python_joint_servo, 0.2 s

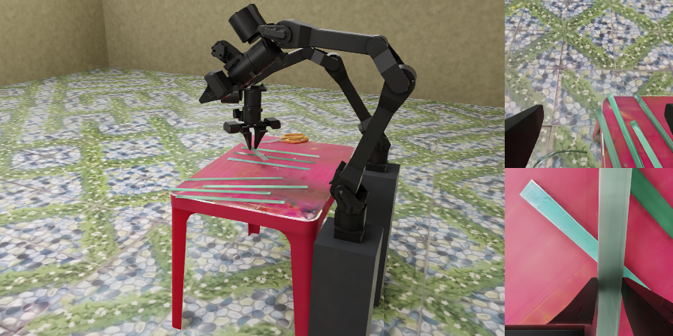R joints 16 124 101 -66 -1 60, 401 -114 59, 1 2 -100, -70 -72 -2, 13. L joints 1 70 75 -43 0 -1, 356 231 305, 79 0 -61, 1 -100 1, 86. Camera -128 1111 518, 37 -85 -37, -92 -40 0
right.servo_j([0.271, 2.157, 1.755, -1.156, -0.021, 1.039])
right.gripper.move(0.013)
left.servo_j([0.010, 1.219, 1.317, -0.758, 0.007, -0.010])
left.gripper.move(0.086)

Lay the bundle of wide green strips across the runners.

right.servo_j([0.212, 2.251, 1.902, -1.186, -0.033, 1.307])
right.gripper.move(0.000)
